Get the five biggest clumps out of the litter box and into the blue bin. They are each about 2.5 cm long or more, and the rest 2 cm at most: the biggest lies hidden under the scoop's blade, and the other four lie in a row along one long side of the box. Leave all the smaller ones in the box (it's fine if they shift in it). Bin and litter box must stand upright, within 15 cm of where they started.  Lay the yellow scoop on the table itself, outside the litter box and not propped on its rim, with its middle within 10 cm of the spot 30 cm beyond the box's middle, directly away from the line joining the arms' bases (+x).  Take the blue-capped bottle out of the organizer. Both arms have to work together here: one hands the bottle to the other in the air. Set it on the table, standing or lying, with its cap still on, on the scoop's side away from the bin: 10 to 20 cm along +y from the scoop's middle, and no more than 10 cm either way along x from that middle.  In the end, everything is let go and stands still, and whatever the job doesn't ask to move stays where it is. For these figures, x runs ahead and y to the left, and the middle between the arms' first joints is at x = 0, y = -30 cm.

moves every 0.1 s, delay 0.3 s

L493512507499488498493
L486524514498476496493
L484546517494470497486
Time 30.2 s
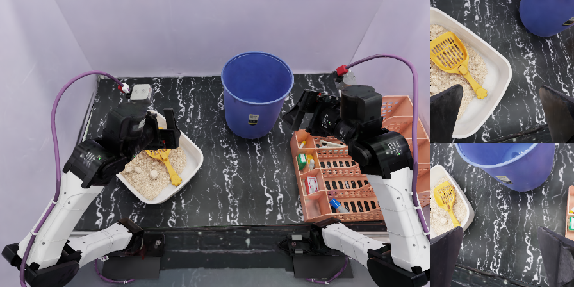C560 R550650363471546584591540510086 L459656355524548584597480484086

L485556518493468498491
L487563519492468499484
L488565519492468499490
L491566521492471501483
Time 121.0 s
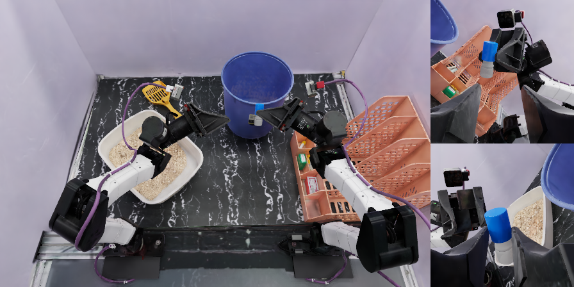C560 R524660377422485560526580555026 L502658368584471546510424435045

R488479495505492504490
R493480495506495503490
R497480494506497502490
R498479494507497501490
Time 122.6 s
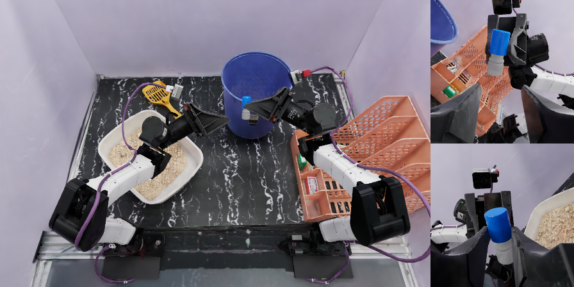C560 R516652377415475545508580560026 L502658368584471546510424435045

R500503502
R500502502
R500502502
R500502501
R500501501
hold
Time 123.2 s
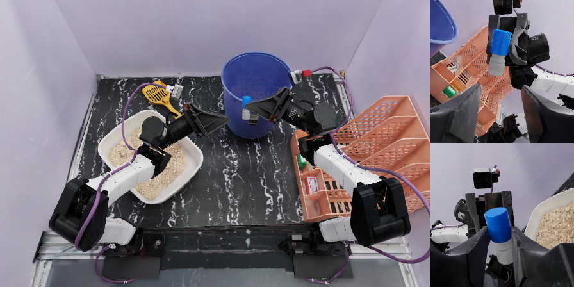C560 R516652377414475545508580560026 L502658368584471546510424435045

hold
L508494502513498499500
L517489503526497498500
L525498508523497499500
L530505512516497500500
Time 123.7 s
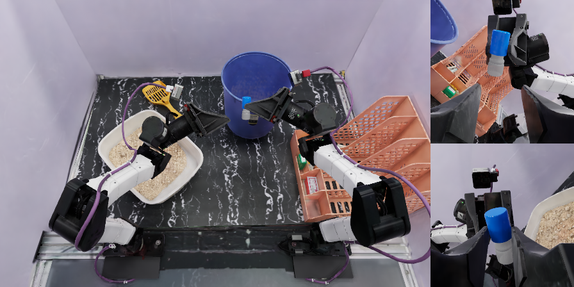C560 R516653377414475546508580559026 L502658368584471546510425435045

L528498511510497499500
L526488508508497497500
L524483504507499496500
L523484501506500496500
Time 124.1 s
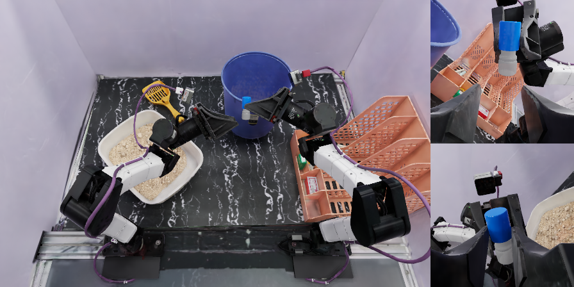C560 R516653377414475546508580559026 L509664370585469542512434426045

L516487502504499496500
L509488503503499497500
L504488504503498497484
L502487505503498496484
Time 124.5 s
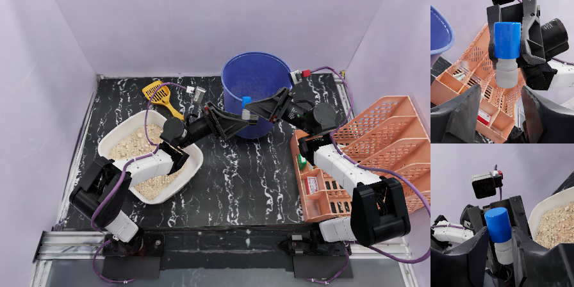C560 R516653377414475546508580559026 L516663370586467539510437423045

L503487505503498497488
L503487505503498496500
L502489504502498497500
L501493502502498498500
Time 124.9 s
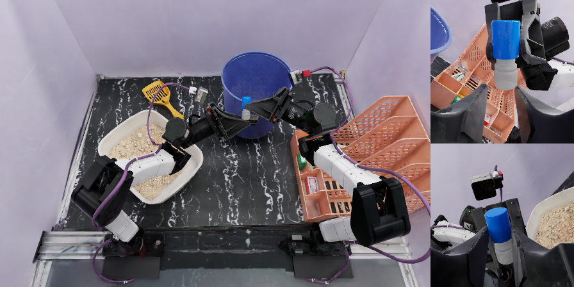C560 R516652377415475546509580559026 L517663370586467538510437423030

L501498500
L501499499500500500470
L501500499500501500470
L500500499500501500478
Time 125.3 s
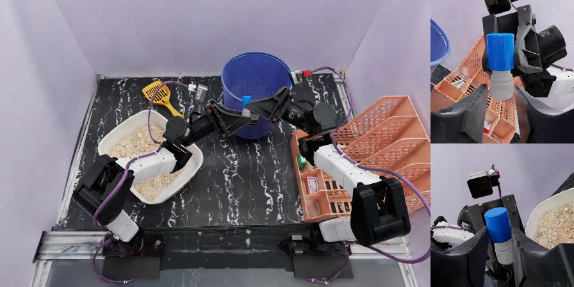C560 R516652377415475546509580559026 L517661371584464540510439422029

L500500500500501500478
L500500499500501500478
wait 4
R500500499500499500514
R500501499500499500511
R500500499500499500510
hold
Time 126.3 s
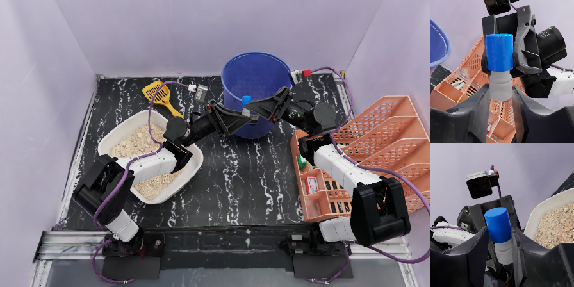C560 R516652377415475546509580559026 L517660371584463540510439421022

hold
hold
R499500495499496500510 L501499493500504500490
R497500488498492500510 L503499486500509500490
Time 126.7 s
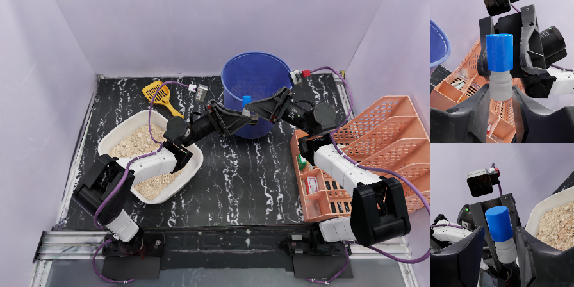C560 R516653376414475545508580559037 L518660371584463539510439421022

R510495485498491500508 L488523493493507509490
R523490485499492501500 L473548503485503518490
R539485491500496501500 L445559515481494525490
R551480495503501501500 L422563522479486529490
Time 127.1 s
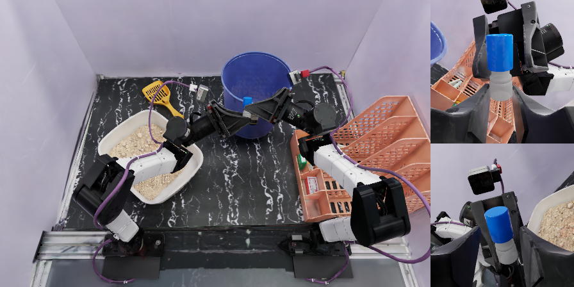C560 R515653375413476542506581559046 L518660370586463536507439421022

R549479496504503501500 L411563528479480532490
R543482497504503500500 L412557525482480533490
R532488500502503500500 L416556522482481533490
R526492504501504500500 L417553524482480533490
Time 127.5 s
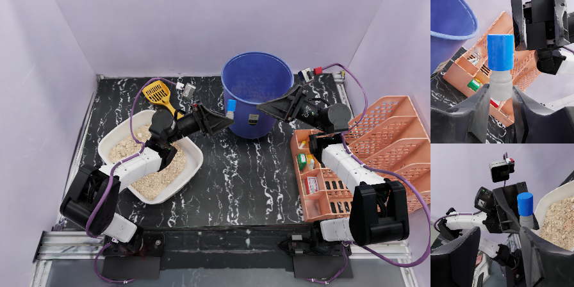C560 R526650374412476541504581558046 L502668375587482545524434429022

R516496503500503500500 L416544527484480532490
R509498503 L415538527485479532490
R505500503 L414536528485478533490
R505500503 L412540530483477533490
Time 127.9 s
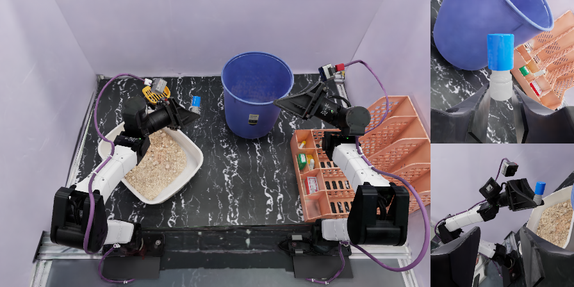C560 R536646375414474543507579561046 L476677386575512565556436447022

R505500503 L411544529481477534490
R505500504 L409543528481476534490
R504500504 L406539528482475534490
R503500503 L404534529483473534490
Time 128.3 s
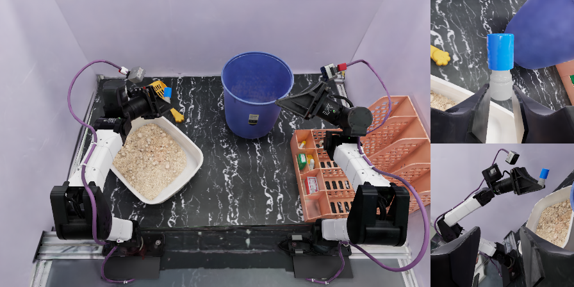C560 R537646375414474543507579561046 L448682400547538579584454472022

R501500502 L410534528484474532490
R501500502 L418536527484475531490
L441550521481484523490
L460561517478492516490
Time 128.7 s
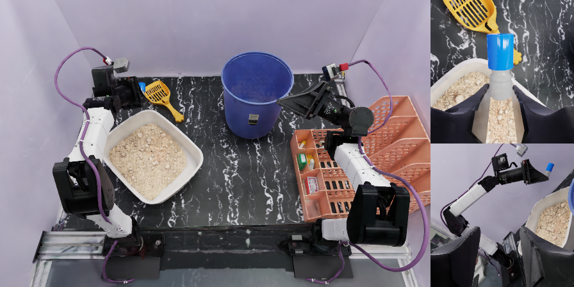C560 R538645375414474544507579561046 L427688412518556581597475496022

L465571515477495509490
L463575515477496505490
L467571512480496503490
L472565508483496501490
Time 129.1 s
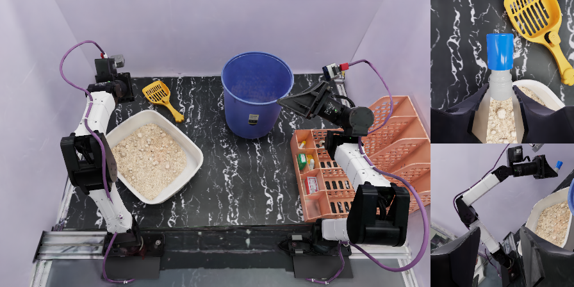C560 R538645375414474544507579561046 L413702423495568573599495511022

L483552504487498501490
L490539505491499501490
L492526502494500502490
L492518498496500502490
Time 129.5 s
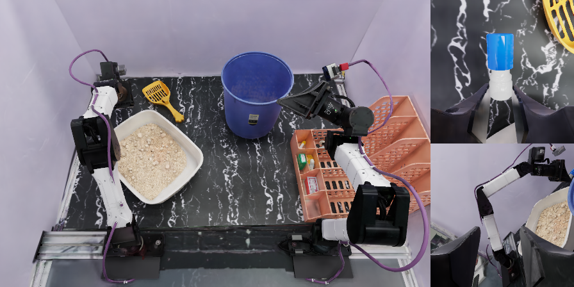C560 R538645375414474544507580560046 L405726431493580559599498516022

L494516492495500502490
L494516489495500502490
L495515489495500502490
L495514489495500502490
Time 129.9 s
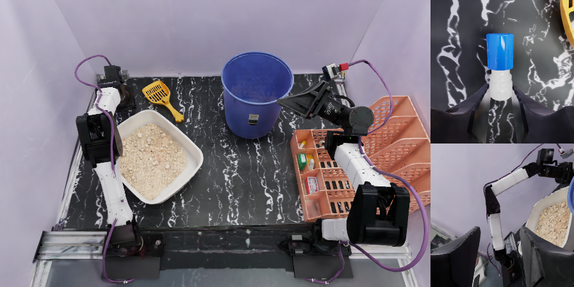C560 R538646375414475544507580560046 L404732434493582557599498516022

L494514488495499502490
L495514488494499502490
L495514488494499502514
L495514487494500502505
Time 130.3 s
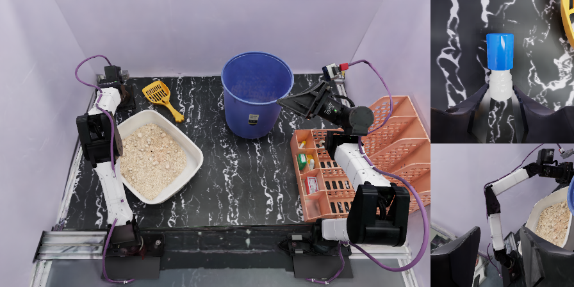C560 R538646375414475544507580560046 L404732434493582557599498515022

L495512488495500501500
L497510489495500501500
L497507491496500500500
L498503495
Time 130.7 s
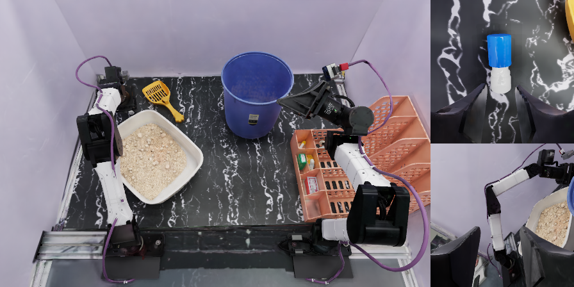C560 R538646375414475545507580560046 L404734433492582556599499516029

L499502496
L500502497499500500510
L501501499500500500510
L501500500500500500508
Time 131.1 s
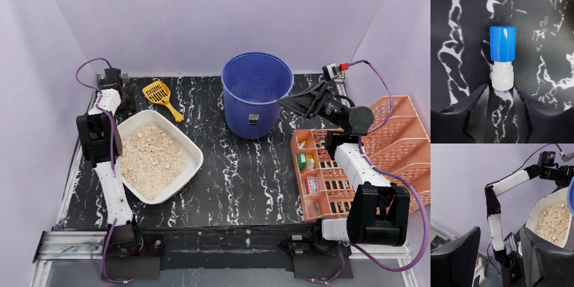C560 R538646375414474545507580560046 L403736431491584554599500516027

L501499501
L501498502
L501498502
L501498502
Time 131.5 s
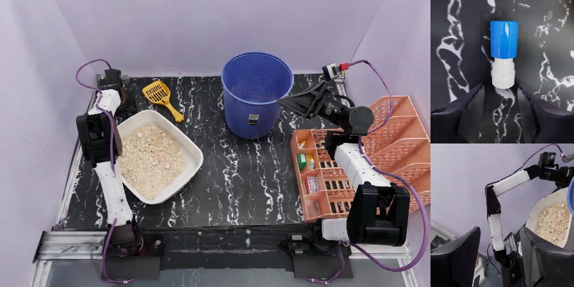C560 R538646375414474545507580560046 L403736431491585553599500516037

L501498502
L501498502
L501498502
L501498502
L501498502
L501498502
L501498502
L500498502
L500498501
L500498501
L500498501
L500498501
L500498501
L500498501
L500498501
L500498501
L500498501
L500498501
L500498501
L500498501
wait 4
L499486501
L499474501
L501458497504500500507
L503448489507500501507
L505441476508500501513
L507435469509500501508
L506441471509500501511
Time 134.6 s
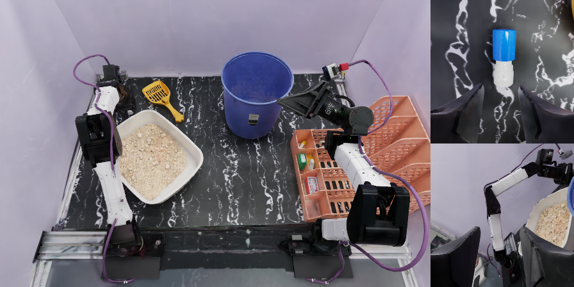C560 R538646375414474545507580560046 L402730432491583555599501516040

L506452474507500501506
L505471479504500500507
L504484482502500500500
L503496485
